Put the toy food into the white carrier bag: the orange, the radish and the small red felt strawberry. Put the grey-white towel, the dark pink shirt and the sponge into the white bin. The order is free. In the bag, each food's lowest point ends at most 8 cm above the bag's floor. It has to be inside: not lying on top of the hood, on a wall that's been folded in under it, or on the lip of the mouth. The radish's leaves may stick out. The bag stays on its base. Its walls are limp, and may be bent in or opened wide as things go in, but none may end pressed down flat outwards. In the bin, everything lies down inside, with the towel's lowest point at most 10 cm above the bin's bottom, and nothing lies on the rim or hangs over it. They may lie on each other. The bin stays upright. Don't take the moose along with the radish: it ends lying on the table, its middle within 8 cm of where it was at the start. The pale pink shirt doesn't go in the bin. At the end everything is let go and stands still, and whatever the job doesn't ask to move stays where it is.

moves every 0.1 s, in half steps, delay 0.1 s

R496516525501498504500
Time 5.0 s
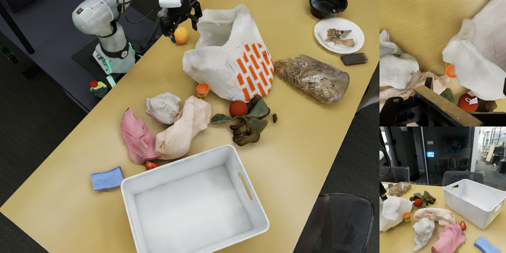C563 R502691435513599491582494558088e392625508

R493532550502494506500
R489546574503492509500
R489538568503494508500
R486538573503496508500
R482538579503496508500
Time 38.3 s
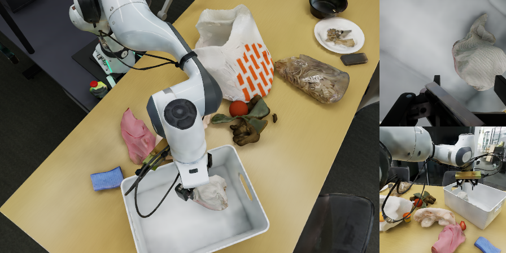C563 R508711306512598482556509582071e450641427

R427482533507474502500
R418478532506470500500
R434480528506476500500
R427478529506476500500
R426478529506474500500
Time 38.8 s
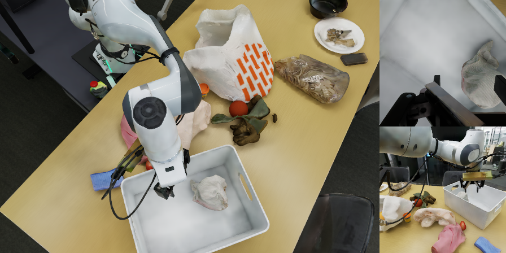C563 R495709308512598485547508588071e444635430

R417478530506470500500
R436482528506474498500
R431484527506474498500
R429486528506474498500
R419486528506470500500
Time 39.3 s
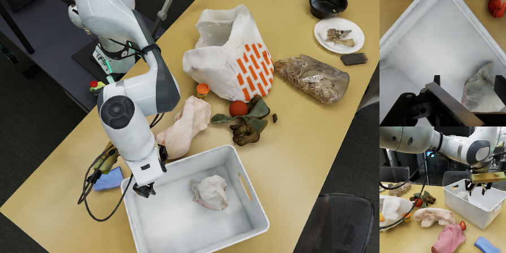C563 R480707309513598488536506593071e438632433

R436488523504476501500
R434490522504476499500
R430494524504474499500
R420498525504470499500
R436496523504476499500
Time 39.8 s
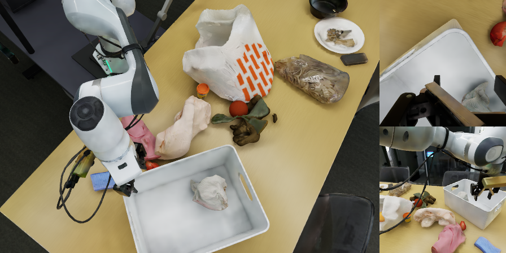C563 R466706311513599491525505597071e434629434

R434502524504476499517
R430508525504474501517
R420514527504470501515
R438510523504476499506
R439520525504476499500
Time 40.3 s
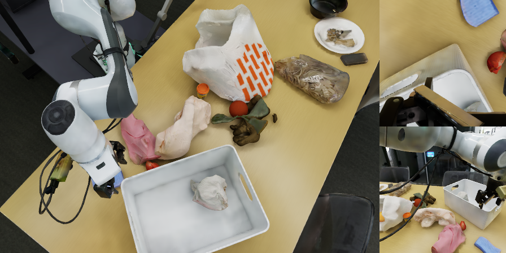C563 R452709312513599494514504599088e430628435

R439530526504474499500
R434542528504470499500
R449532523502476499500
R455540523501476497500
R459550521499474498500
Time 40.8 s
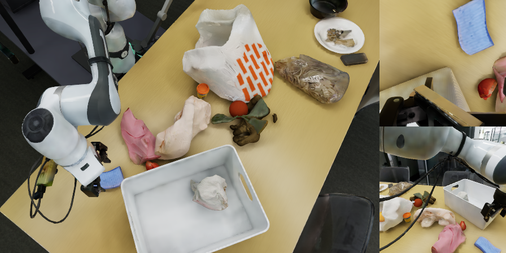C563 R440717316513599499503500600088e427628435

R461558521499472498500
R468548516497478499500
R473546514497480499500
R480540509497480499500
R484538508497482499500
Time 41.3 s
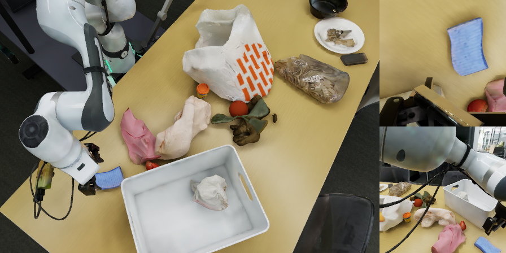C563 R434726320513599502493499600088e425628435

R487534505497482497500
R490528502497484497500
R491524499497486497500
R493520498497488499500
R494518496497488499500
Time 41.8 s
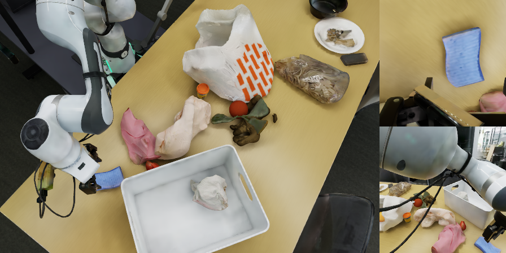C563 R431732322513599503488499599088e425628435

R494518496497488499500
R494520496497488499500
R493514494497488499500
R497510492497490499500
R498504490497492497500
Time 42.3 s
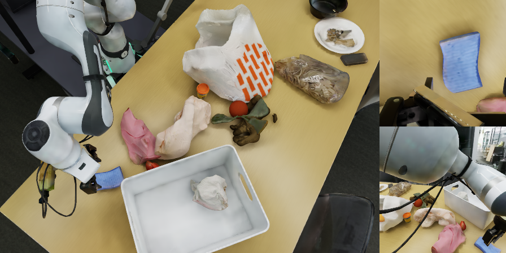C563 R430735323513599504485498599088e425628434

R500502489497492497500
R501502491497492497500
R501502491497492497500
R503502490497494499500
R504502492
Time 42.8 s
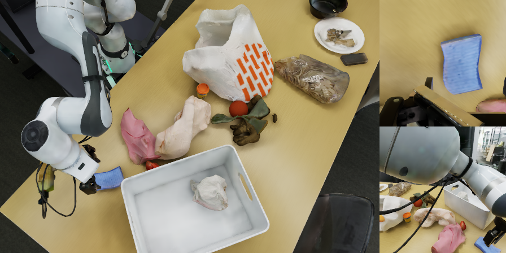C563 R430735323513599503483499599088e424629434

R504500494
R503500497
hold
hold
hold
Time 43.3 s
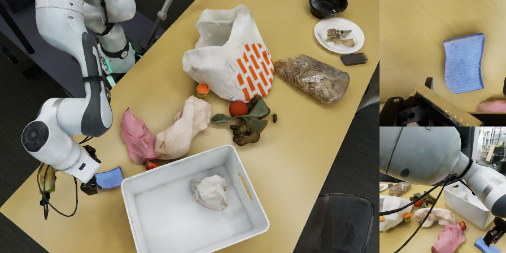C563 R430735322514599502482500598088e424629433

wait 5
R505528507500504500500
R509556514500506500500
R510560516500506500500
R512568517500506500500
R514566516500506500500
R517566513499506498500
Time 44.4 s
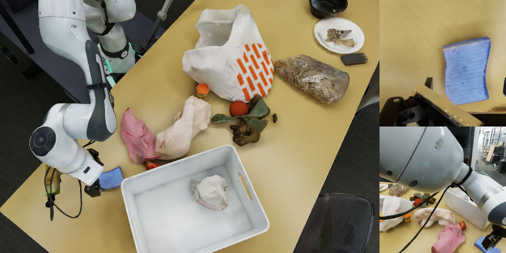C563 R431745323513599502482500598088e425631431

R517568513499506498500
R515550512499506498460
R510530511499506498460
R507510508499504498460
R507498508499504498460
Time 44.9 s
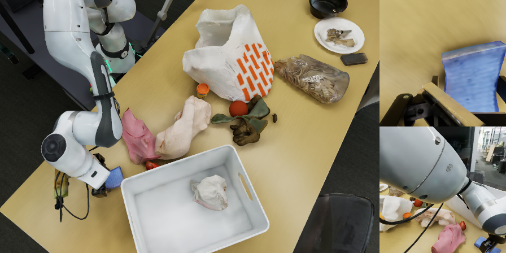C563 R432754323513599503483499599065e425633428

R507496508499504498460
R507496508499504498460
R505496509500504500460
R503496509500502500460
R503496509500502500460
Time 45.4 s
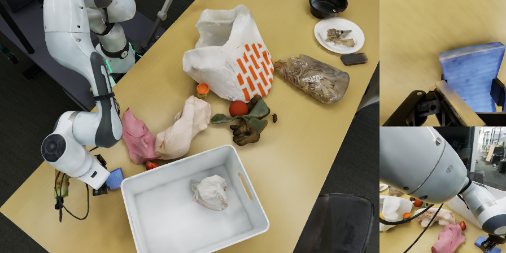C563 R433754323514599502484500599055e425633428

R503496509
R501496508
R499498504
hold
R493454498
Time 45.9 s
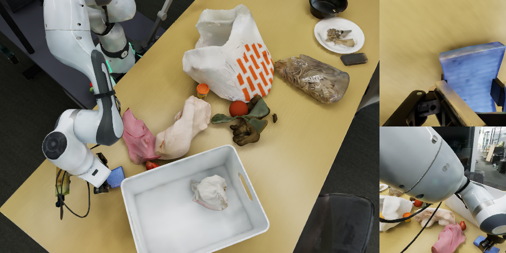C563 R434753324514599502485500599055e425632430

R491408499
R494368507499498503490
R495342517499496504490
R506338528500494506490
R514344538501492508490
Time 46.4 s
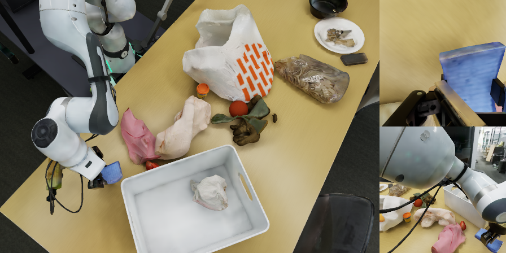C563 R434733325514599499485503599055e425627437

R511394530503494508490
R502442518503496508490
R493484509504498505490
R485508505507498506490
R484514504507498506490
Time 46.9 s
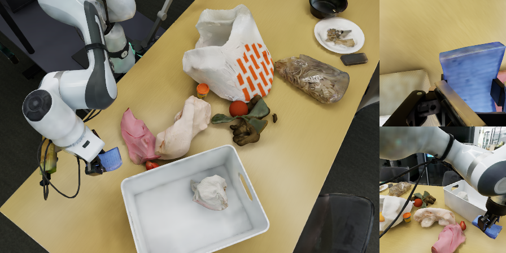C563 R437719329514599498483505598055e424622446

R485510501507498506490
R490506497504498505490
R493502494
R497498492
R499496492
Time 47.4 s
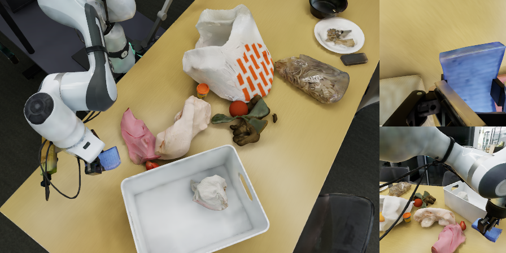C563 R435720330511599500482502598055e424622445

R500496494
R501498496
hold
hold
hold
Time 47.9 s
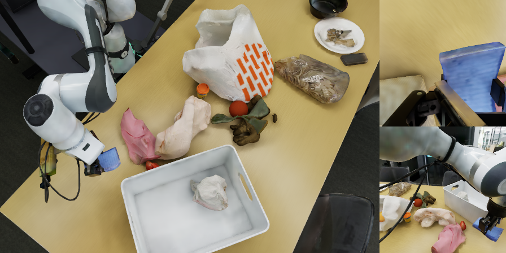C563 R435720329511599500482502598055e424622445

hold
R522460503498498501490
R542420504
R570394487496494501490
R590382472494494502490
R591408456495494504490
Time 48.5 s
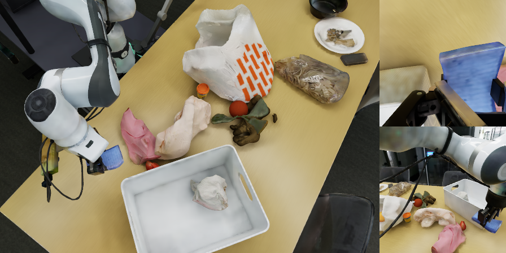C563 R443708327510599499480503598055e426623444

R586438445495494504490
R578466433497494503490
R552490445
R550504439
R554508433499498503490
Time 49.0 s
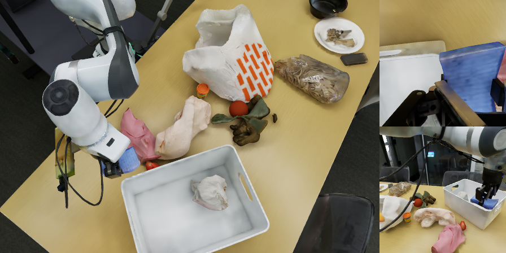C563 R456699319508600497477505597055e430626439

R564506425
R555504440498496501490
R558510438496496501490
R560516436494496500490
R568520428491496499490
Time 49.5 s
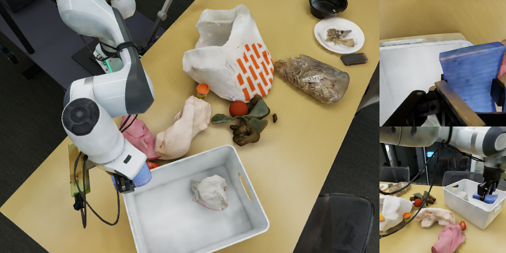C563 R466701309507600496475506597055e434633429

R554516444493496498490
R557526445490496497490
R560534444486496497490
R570540440482496496490
R557532452484498497490
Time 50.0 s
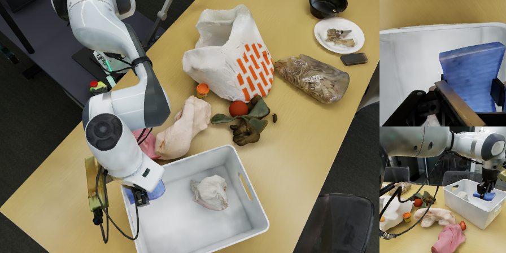C563 R476707300507599491473511596055e438640423

R557542462486498497490
R556550467489496498490
R561560469490496497490
R549548476492498496490
R545556484496498499490
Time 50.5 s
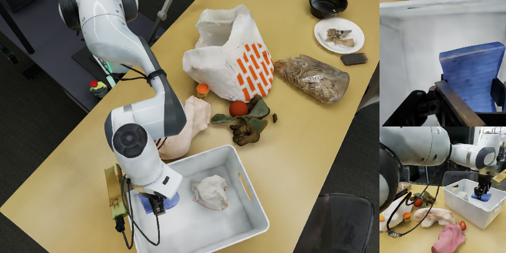C563 R486717297507599487471514595055e442645420

R541562489498498501490
R542574493501496502490
R535556491
R531564491500496500490
R524568491500498500490
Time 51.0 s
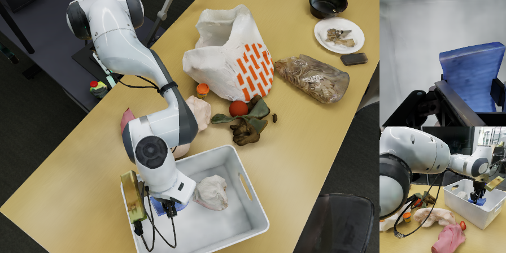C563 R491729298504599490468511594055e446650417

R521570492502498499490
R519562493500498500490
R516556490
R515544488497498499490
R513536489
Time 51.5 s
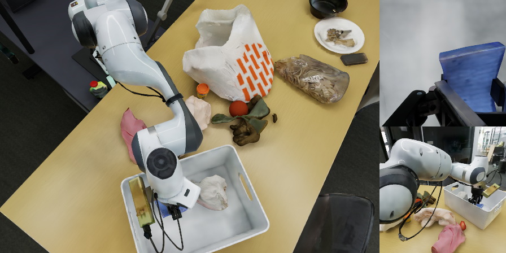C563 R492741299501600493467507594055e448655414

R510530488
R510524488497500497490
R510522488
R510520488
R512520487
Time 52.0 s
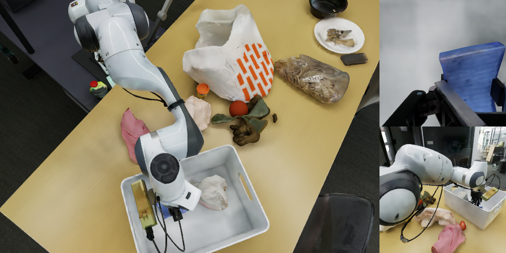C563 R493747299500600494467506594055e449658413

R510520488498500494490
R510514488
R510508488496500495518
R510502488496500495518
R510500488496500495518
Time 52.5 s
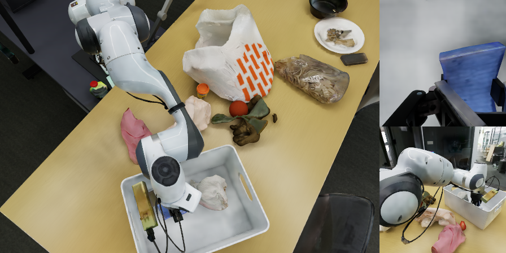C563 R493749299500600495467505594060e449659412

R510500488496500495512
R511500490496500495500
R507502491
R504502494
R501502496
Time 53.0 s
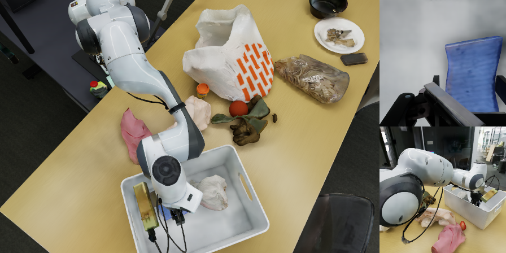C563 R494749298502600493467507594073e449659412

hold
hold
hold
hold
hold
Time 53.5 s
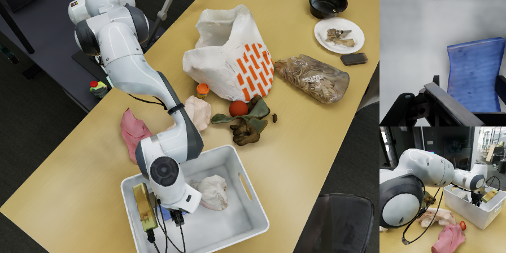C563 R494749298502600493467508594073e448659412

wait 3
R497452503
R498406505
R497370503497514497500
R496348506493528494500
R490346514493540494500
R484352525495546493500
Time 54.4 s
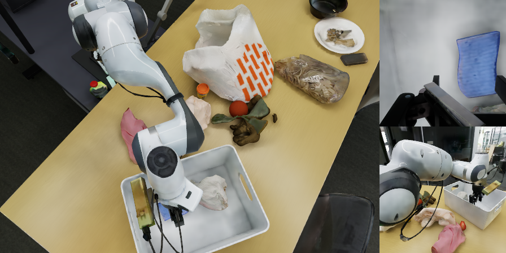C563 R495730294505599486477514596073e447654415

R470368545505550496500
R458380564513552500500
R450408584518548502500
R449430593520544503500
R456454589520536503500
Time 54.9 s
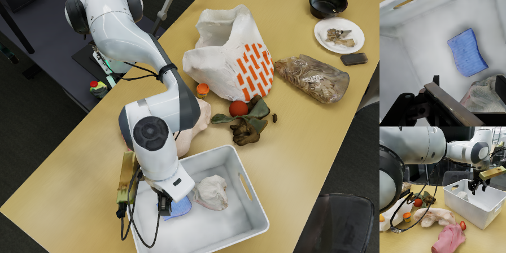C563 R489708300502599488507512599073e445644421

R455474597518536502500
R451486605515536501500
R451492610513536500500
R446496620510536498500
R445500622508538497500
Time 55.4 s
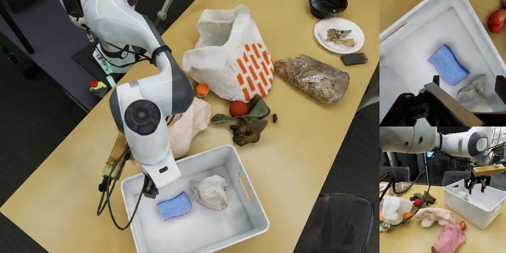C563 R482704312498600494528506596073e441635430

R444506621505536496500
R442514621505538496516
R442522621505538496516
R445524618503538497514
R445528618503538497500
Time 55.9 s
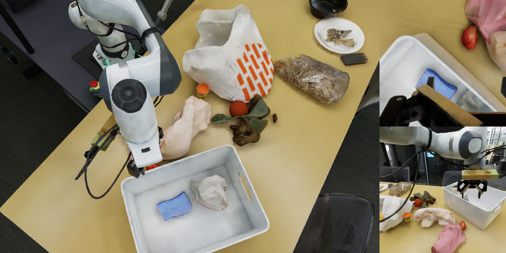C563 R474706328498600497549503587089e436625443

R445530618501538497500
R446530614501536497500
R446534615501536497500
R448534613501536497500
R450534608501536497500
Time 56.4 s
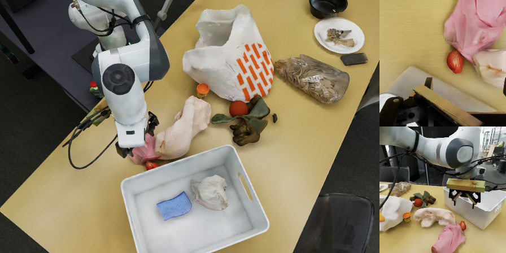C563 R466712343498600499567502574088e430619455

R461526587501526497500
R466522576501522496500
R471518566501520496500
R471518562501520497500
R474516556501516497500
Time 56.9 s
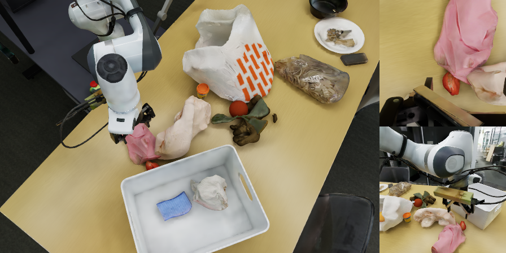C563 R461716353499600500577501563088e426616463

R478514551499514498500
R478512544499512498500
R479512542499512498500
R480512539501510497500
R480512539501510497500
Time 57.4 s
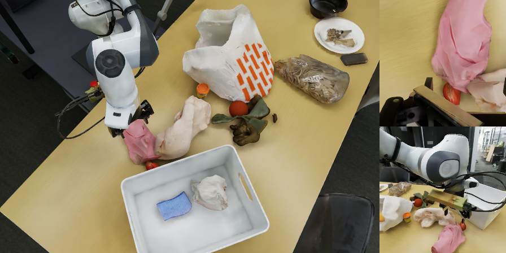C563 R459718358498600500582501558088e424616467

R481510535501508497500
R483506530499506498500
R486504524
R487502522
R487502522
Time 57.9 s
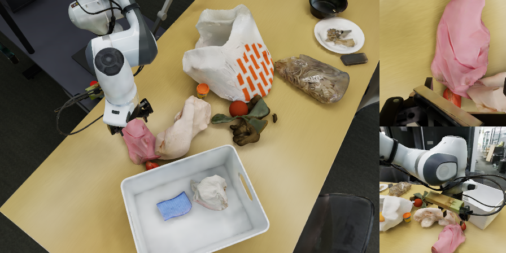C563 R459718359498600500583501556088e423615469

R489504521
R490502519
R495500515
R499500509
R503500503
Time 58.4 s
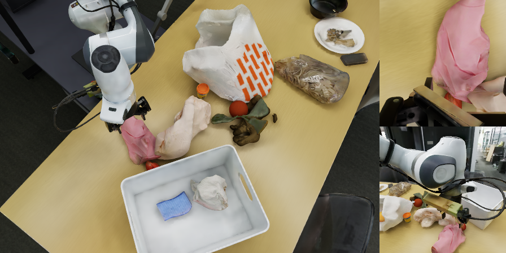C563 R457719362499600500584501555088e422615471

hold
R503502497
R501502496
R501502496
R501502496
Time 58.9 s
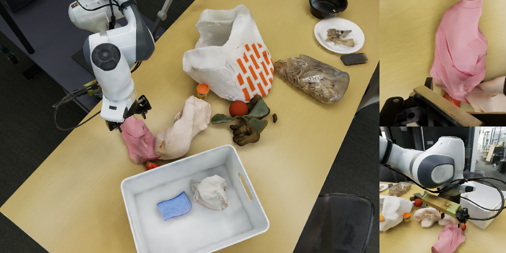C563 R457719363499600500584501555088e421615471

R501502496
R501502496
R501502496
R501502496
R501530502
R499558509
R498576513502498499500
R497586516
R498588513
R499586509
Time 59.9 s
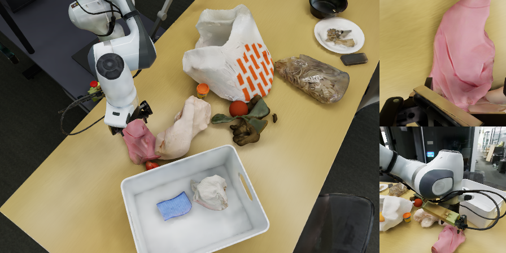C563 R457731364499600500583501555088e423616467

R501584508
R500584506
R502582506
R502558506501498497460
R504534505501498496460
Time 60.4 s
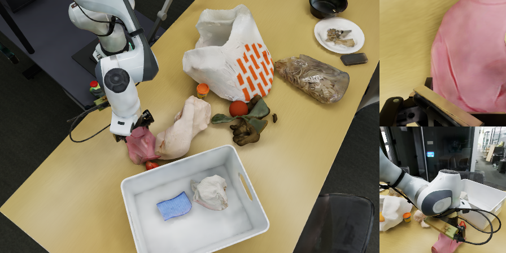C563 R456746364498600500583502555086e426617461

R504512505501498496460
R504500505501498496460
R504496505501498496460
R504496505501498496460
R502496506501498496460
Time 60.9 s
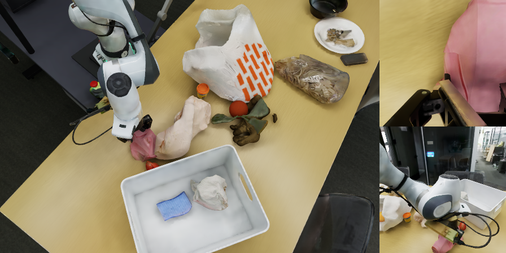C563 R457748364498600500583502555038e427617459

R502496506501498496462
R500496506501498497471
R498498507502498499482
R498500507500500500489
R499500504500500500491
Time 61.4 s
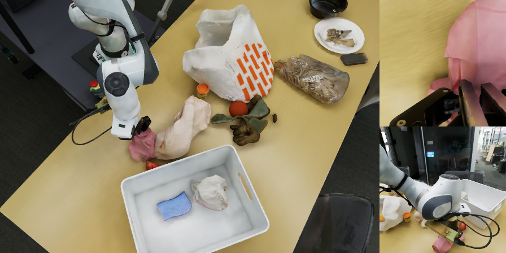C563 R457748364500600500583500556007e427617459

R499500503500500500493
R500500500500500500493
R500500500500500500493
hold
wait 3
R499454498
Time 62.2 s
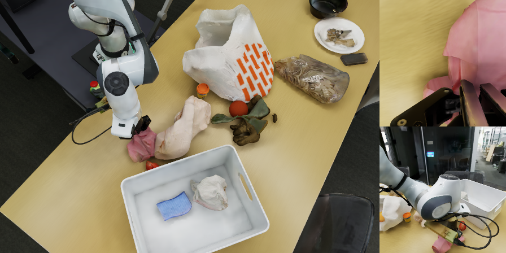C563 R457748365500600500583500556007e426617461

R499408498
R503366497
R506338493500498500493
R515334477498494501493
R524342466497490503493
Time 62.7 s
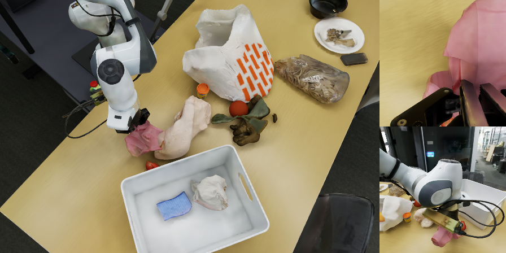C563 R458728364502600499582499557007e423615468

R519394470498492505493
R511444477500496506493
R501484485503498508493
R495500491503498509493
R495502491503498509493
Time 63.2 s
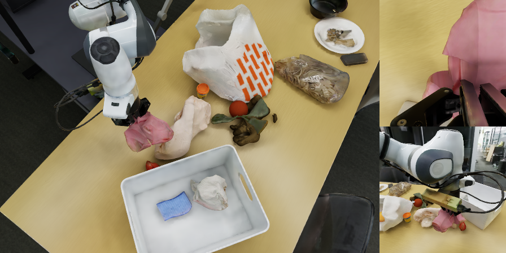C563 R461714361504600496581499559006e421615472

R495502491503498509493
R497500491503500508493
R498500490
R499498492
R498498494
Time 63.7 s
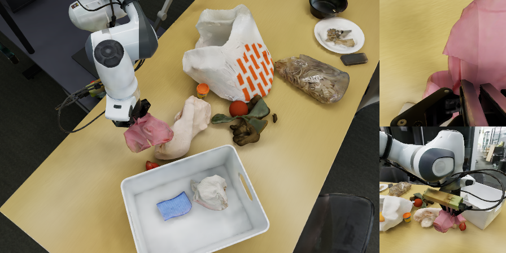C563 R461715360500600498580501561006e422615471

hold
R496498501
R497500503
R497500503
R499500503
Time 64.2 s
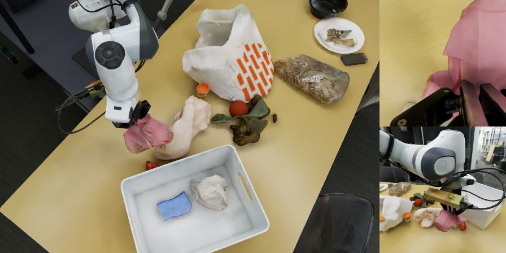C563 R461715359500600498580501560006e422615470

R499500504
R499500504
R499500504
R499500504
R515464477497496499493
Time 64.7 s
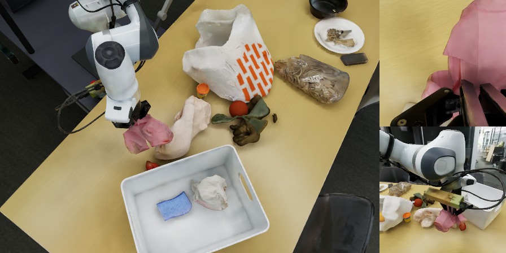C563 R461715359500600498581501559006e423615469

R530430453495492498493
R547404423495488498494
R555396401495486498494
R557416394497484499494
R556442392499484498494
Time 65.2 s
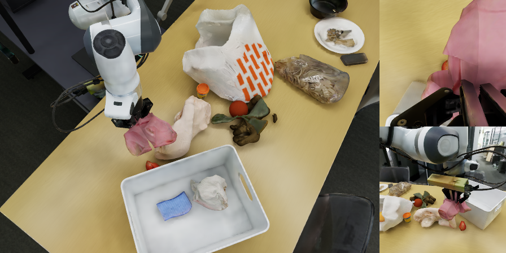C563 R466698349501600493579504562006e425616466

R555460395499486498494
R547478419501488497494
R548482421501488497494
R549480418501486497494
R554474408501484496494
